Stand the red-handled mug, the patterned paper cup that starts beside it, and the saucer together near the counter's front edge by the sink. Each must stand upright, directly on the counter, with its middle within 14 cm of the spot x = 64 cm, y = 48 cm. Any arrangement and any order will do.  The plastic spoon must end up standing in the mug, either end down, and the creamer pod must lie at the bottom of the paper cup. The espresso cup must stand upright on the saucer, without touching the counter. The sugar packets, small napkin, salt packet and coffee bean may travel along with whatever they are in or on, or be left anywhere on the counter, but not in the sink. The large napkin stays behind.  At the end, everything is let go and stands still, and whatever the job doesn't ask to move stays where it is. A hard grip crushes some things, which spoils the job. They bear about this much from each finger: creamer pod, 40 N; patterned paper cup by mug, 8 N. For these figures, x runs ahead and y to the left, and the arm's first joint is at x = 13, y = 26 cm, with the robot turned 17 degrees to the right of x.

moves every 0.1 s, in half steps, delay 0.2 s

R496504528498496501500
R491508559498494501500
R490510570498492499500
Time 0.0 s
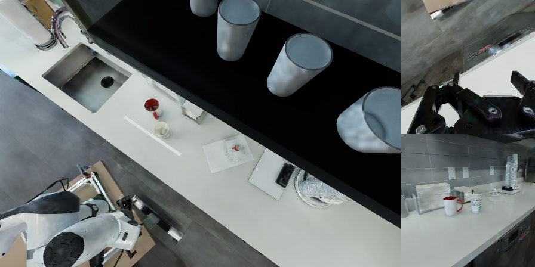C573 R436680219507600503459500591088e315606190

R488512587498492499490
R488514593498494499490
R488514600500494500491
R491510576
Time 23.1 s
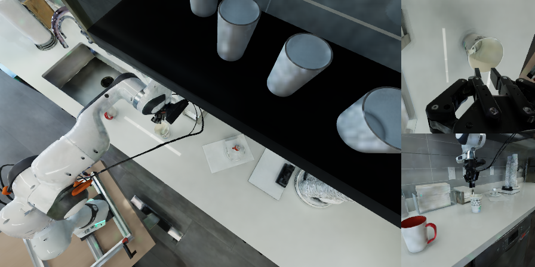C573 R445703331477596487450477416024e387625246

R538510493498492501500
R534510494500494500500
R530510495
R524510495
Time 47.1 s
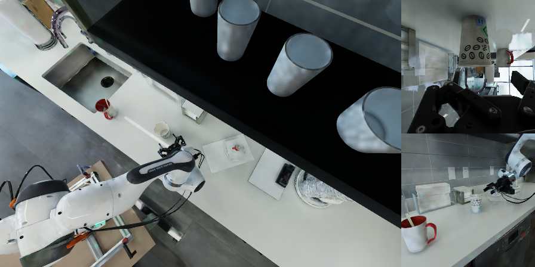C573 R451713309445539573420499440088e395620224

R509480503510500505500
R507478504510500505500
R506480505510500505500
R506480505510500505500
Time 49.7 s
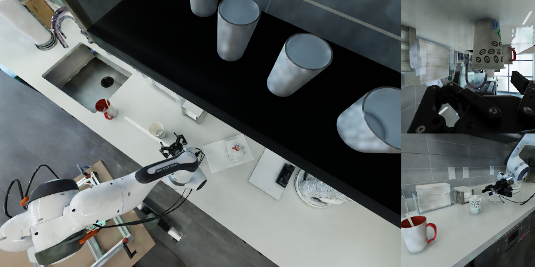C573 R451717313443533575420499440088e399625226

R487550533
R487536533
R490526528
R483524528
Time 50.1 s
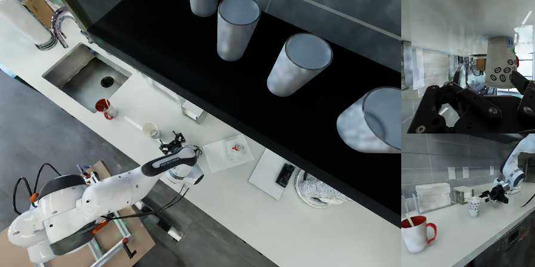C573 R447727318443533575420499440088e402629229

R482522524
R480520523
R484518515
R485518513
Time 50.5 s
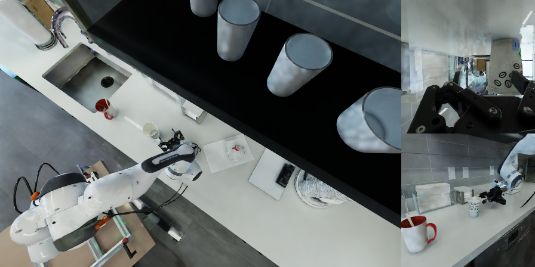C573 R445728323443533575420499439088e402629230

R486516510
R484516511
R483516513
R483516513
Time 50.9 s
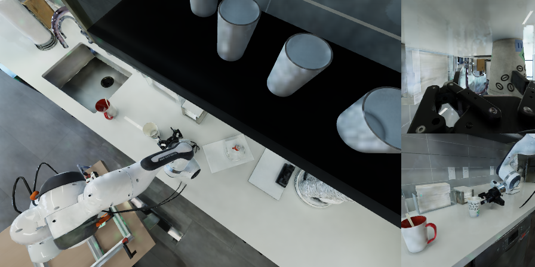C573 R443729325442533575420499439088e401629231

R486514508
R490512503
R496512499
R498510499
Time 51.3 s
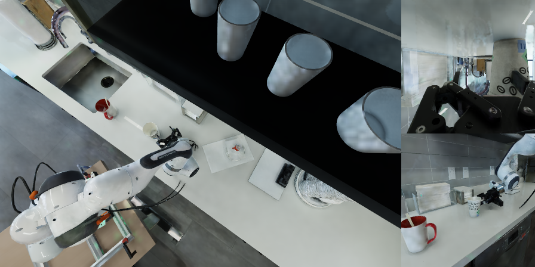C573 R441730327442532575421499439088e401629232

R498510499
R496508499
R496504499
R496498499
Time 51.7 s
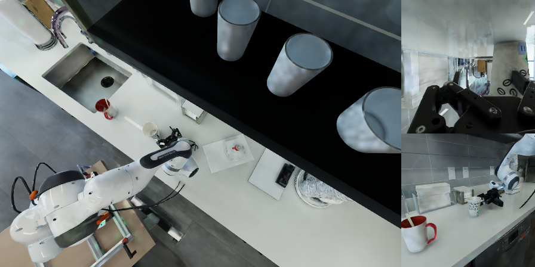C573 R441731327443533575420499440088e401629232

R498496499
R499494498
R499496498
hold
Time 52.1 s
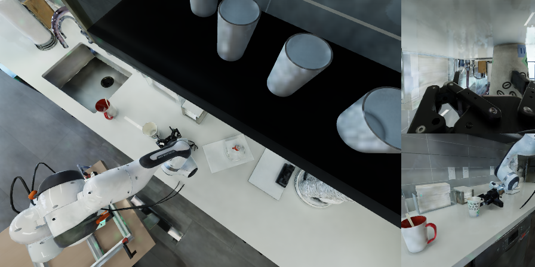C573 R441732327444534576420499441088e401629232

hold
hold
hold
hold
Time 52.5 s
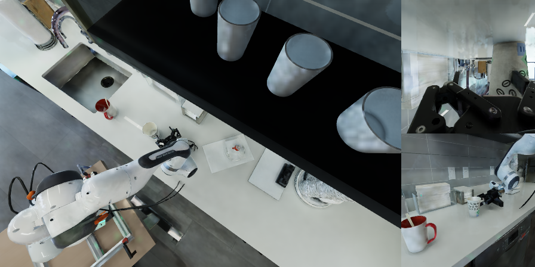C573 R441731327444534576420500441088e400628232

hold
R504500484
R507500467
R490500453
R468498443
R445492443
R432488447
R433484472
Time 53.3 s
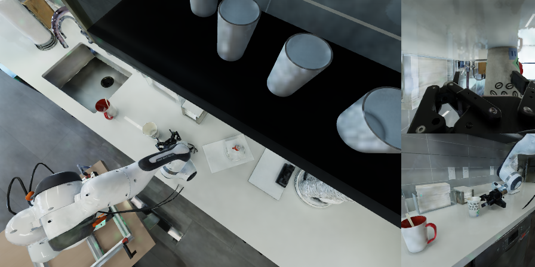C573 R440733322445535576419499442088e399627231

R440484495
R453486516
R461490529
R472494525
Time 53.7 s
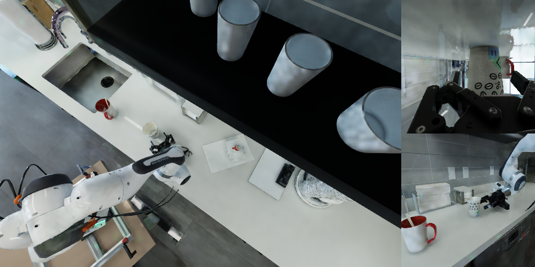C573 R431732318444534576419499441088e396623229

R476496526
R482496522
R484496522
R487494519
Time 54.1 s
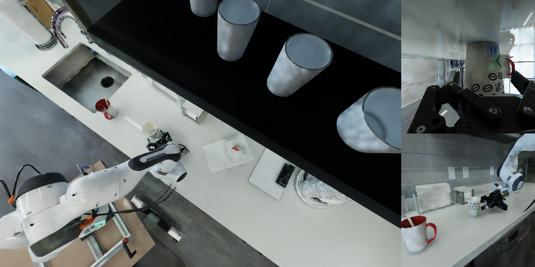C573 R427732322444534575420499441088e394621230

R488494516
R488494516
R489494518
R487494519
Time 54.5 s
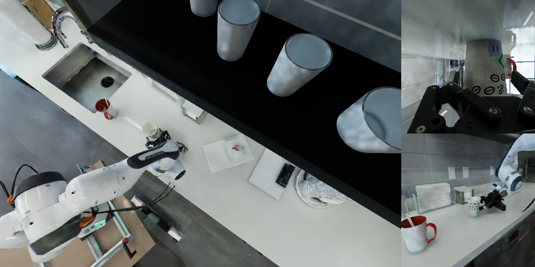C573 R425732324444534575419499441088e393621231

R487496519
R489496514
R494496508
R497494505
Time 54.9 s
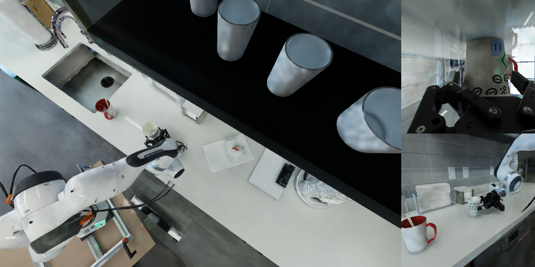C573 R424732326444534576419499441088e393621232

R499494504
R499494504
R499496502
hold
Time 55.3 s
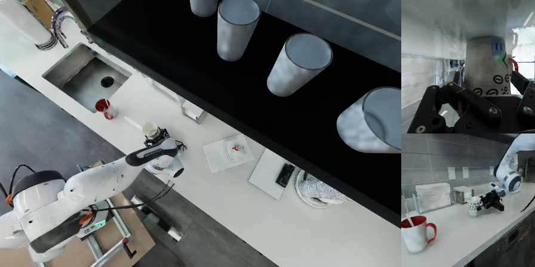C573 R423732327444534575420499441088e392621232

hold
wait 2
R501498498500500500494
R502498499500500500494
R502498499500500500495
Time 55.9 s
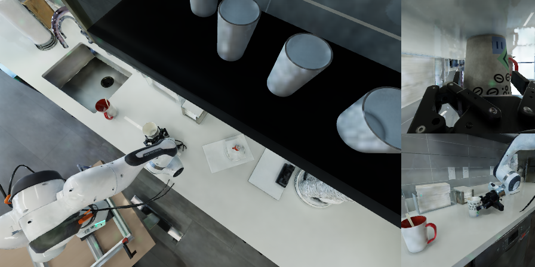C573 R423731327444534575420500440088e392621232

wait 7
R500488500
R500474500
R499458498
R498446499
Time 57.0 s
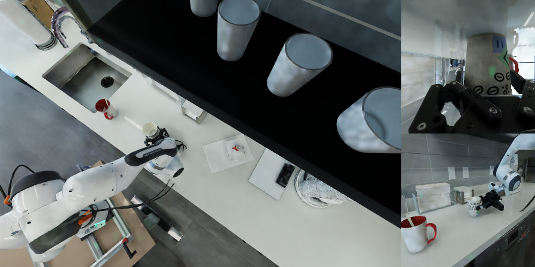C573 R423731327444534576420500441082e392620231

R487436498
R474428495
R444440496
R419456495
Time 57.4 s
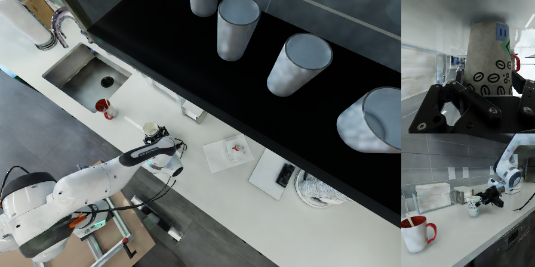C573 R424724328445535576419502441082e388617230

R419472495
R411484497
R410492500
R417496502
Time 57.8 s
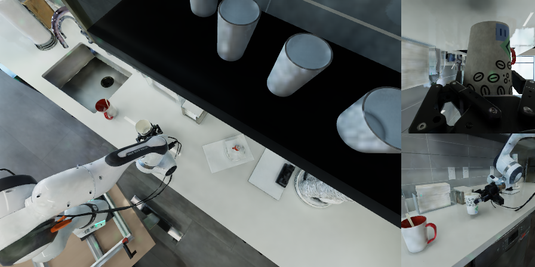C573 R415718328444535575420500440082e381612228

R411498504
R407496503
R415494502
R411494504
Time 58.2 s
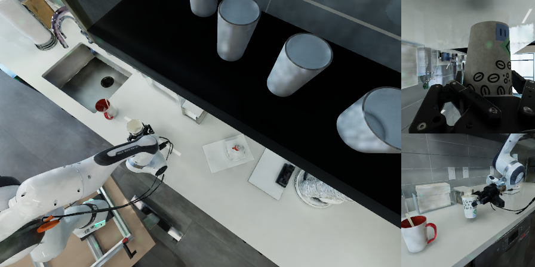C573 R402718328443534575420498440082e375609227

R409494504
R418494504
R413494503
R409492504
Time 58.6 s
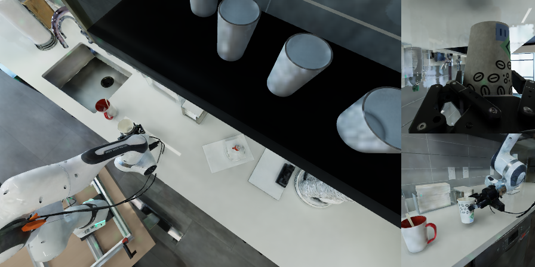C573 R389718328443534575420498440082e368606227

R418490504
R412490505
R410490506
R418490506
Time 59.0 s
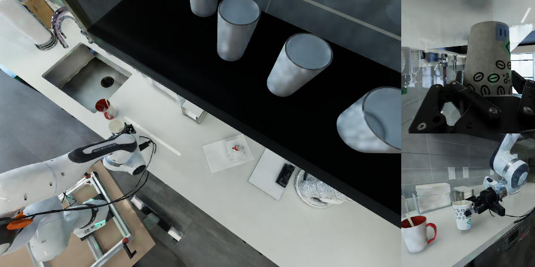C573 R376719329443534575420498440082e360604226

R414496507
R416498506
R433498507
R450514507
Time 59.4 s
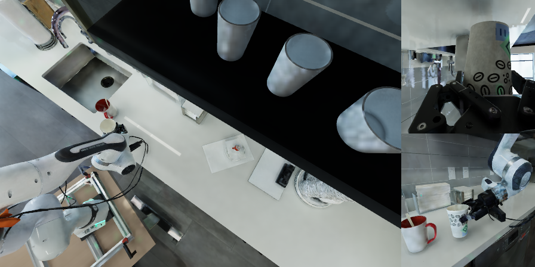C573 R364719329444535575420498441082e354602224

R469524509
R482522510
R489526514
R494528516
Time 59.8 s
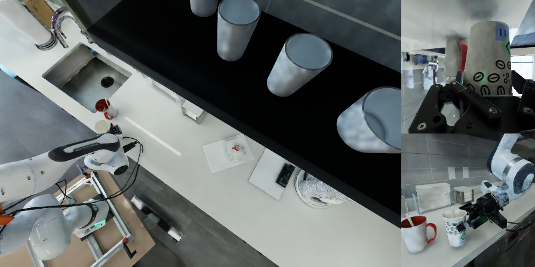C573 R356722328444536575420499441082e351602224

R495528518
R496524520
R498520521
R501518523
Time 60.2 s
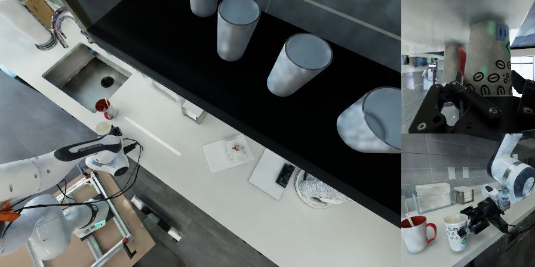C573 R355726327445536575419499441082e353602226

R501516525
R504518526
R504514528
R504508528
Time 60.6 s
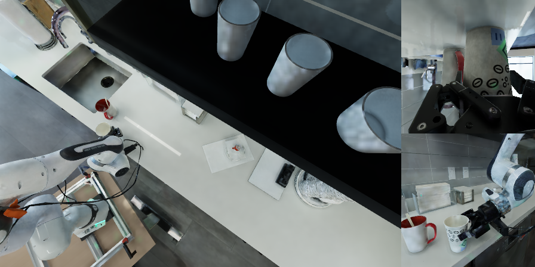C573 R355729326444536575420499441082e356603228

R504504528
R506500525
R506498525
R505498524
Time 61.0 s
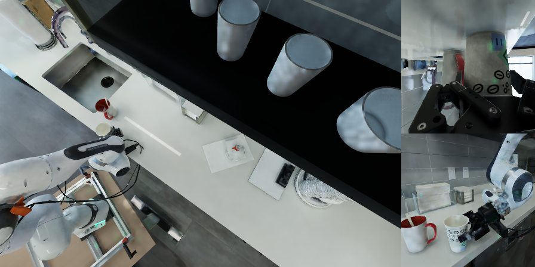C573 R355730327444536575420499441082e358604229

R502500522
R500502515
R500504508
hold
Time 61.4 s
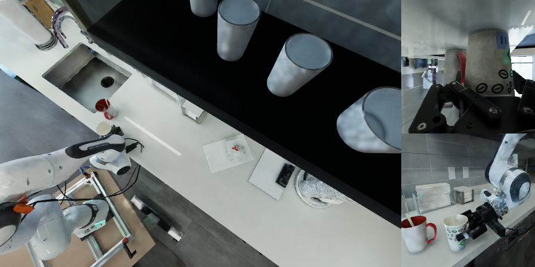C573 R355730329444535575420500441082e359604230

hold
hold
R499496498
R499496496
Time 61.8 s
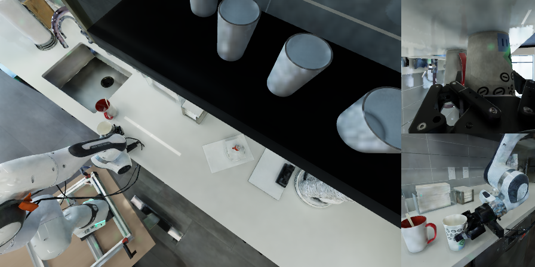C573 R355731330444534575420500441082e360605231

R499496498
R499496498
R499496498
R499496498
R499496498
R499496498
R499496496
R499498496
R499498496
R497500497
R496502495
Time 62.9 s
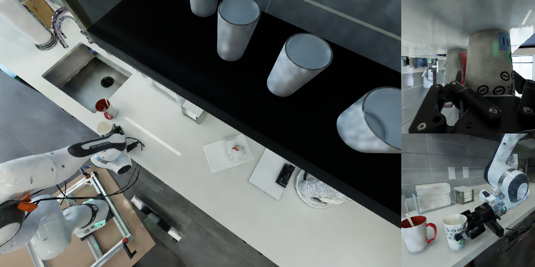C573 R356730330444534576420500441082e360605231

R496502495
hold
hold
hold
hold
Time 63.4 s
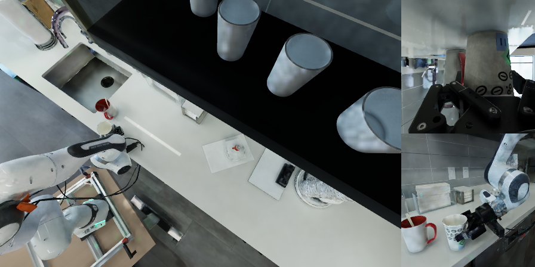C573 R355730330444535575420500440082e360605231

hold
R501498502501500502506
R501498502501500502506
R501498502501500502505
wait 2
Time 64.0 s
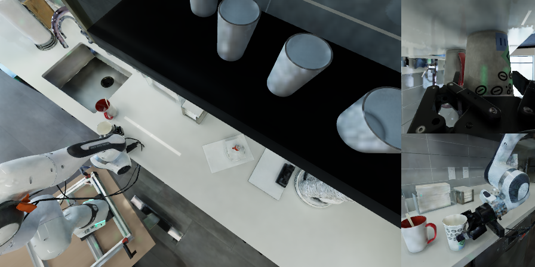C573 R355730330444535575420500440088e360605230

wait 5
R508500491
R517500480
R526500467
R531500455
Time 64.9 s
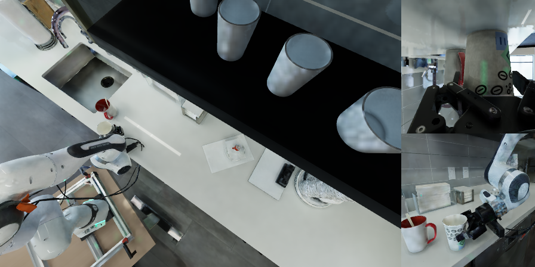C573 R355730330444534576419500441088e360605230

R539492436
R546482424
R554470417498500499500
R561462417496502499500
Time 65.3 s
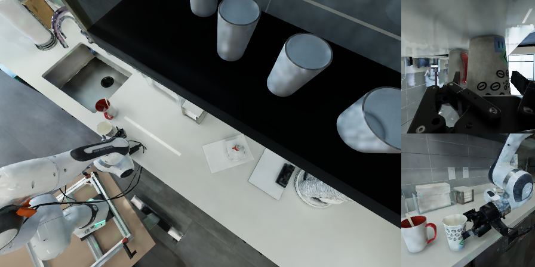C573 R360730325444534576419499441088e360604229

R549464433495504497500
R554460449489508499484
R559458459484514501484
R569456467480516502486
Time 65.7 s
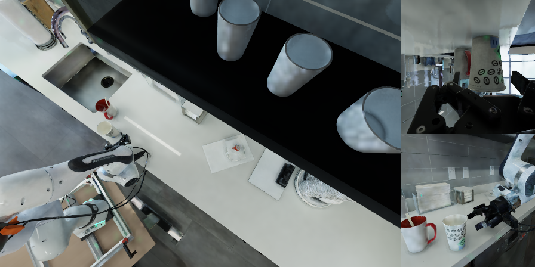C573 R370726316446534577418498443087e357602223

R580460468478522504486
R589468469477524507490
R596474471478526509492
R601486474481528512491
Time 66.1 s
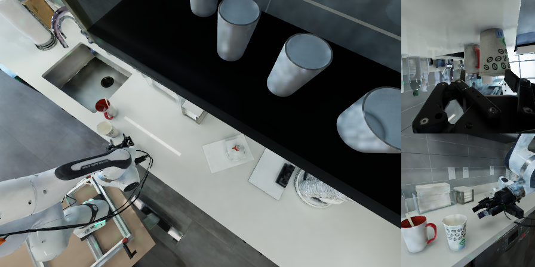C573 R380719312452538579413491451066e350601218

R605496475484530515491
R601506474486528517491
R601514474489528520500
R605522473492528521500
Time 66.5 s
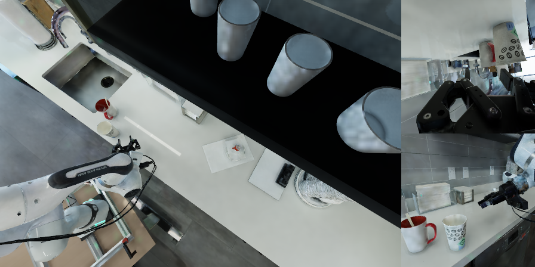C573 R393715309461541583408481466054e348600215

R598526477494524521500
R602528478494526523500
R604528479495526525500
R599526483497526524500
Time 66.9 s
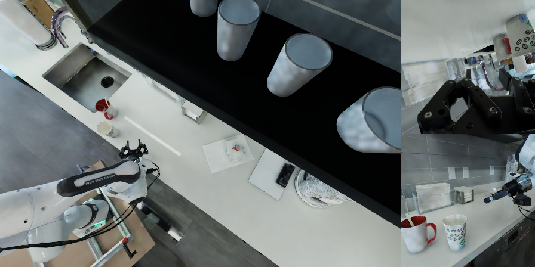C573 R407715305470540587406471481052e353600215

R602524484497526526494
R604522484499528525494
R600520485499528525494
R602520484501528525500
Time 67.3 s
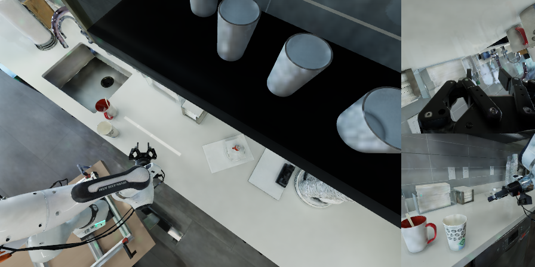C573 R420716302477539589409460494049e360602216

R606522483499530525500
R599522483499528525500
R603524482499528525500
R607526481499530525500
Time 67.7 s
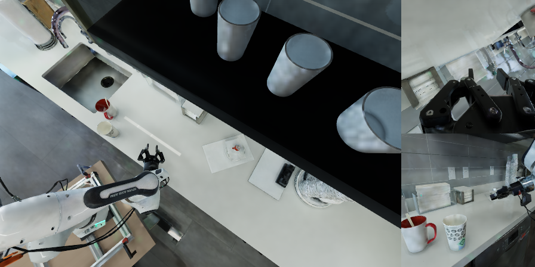C573 R433717299486536592414449507046e366603217

R601526482499528523500
R604530479497530524493
R608532478495530525493
R603532480495530525495
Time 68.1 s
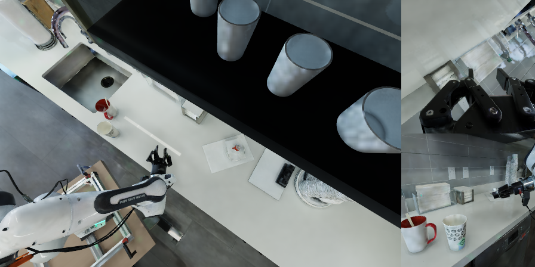C573 R446717297494534594423439518045e372605217

R606532479495530525500
R608534478495532525500
R604534477496530522500
R606536477497530524500
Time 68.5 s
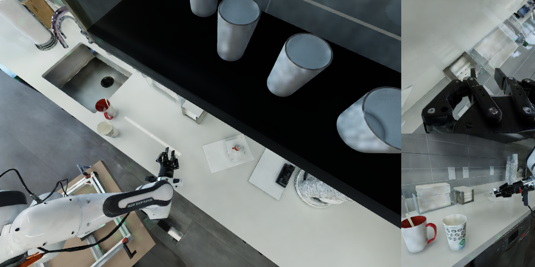C573 R459718294504535594435430529039e377607218

R607536474495532526500
R603536475495530525500
R605536475495530525493
R610536476495532525493
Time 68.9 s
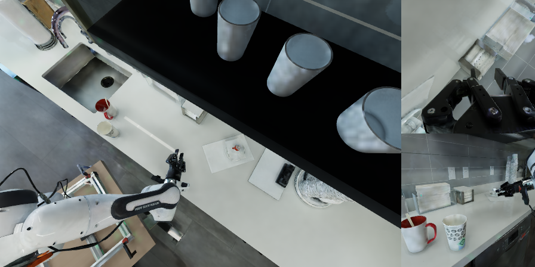C573 R472719291513536592448423538039e381610218

R603538475495530525494
R607538474495530525500
R609540474495532526500
R605540475495530525500
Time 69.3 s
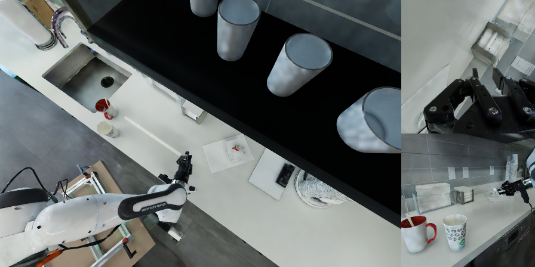C573 R485719288522539589464418545032e386612219

R607540474495530525500
R610542476495532525500
R604542477495530525500
R606542477495530525493
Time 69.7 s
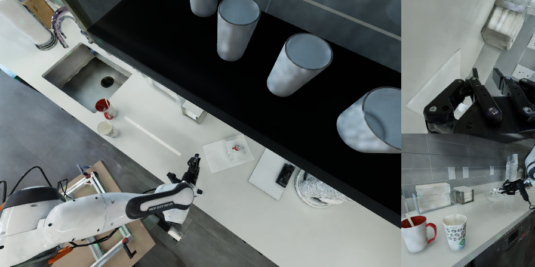C573 R498720284529543586481415549032e390616220

R608544476493532525494
R601546476493530525495
R604546477491528526500
R600548478491526526500
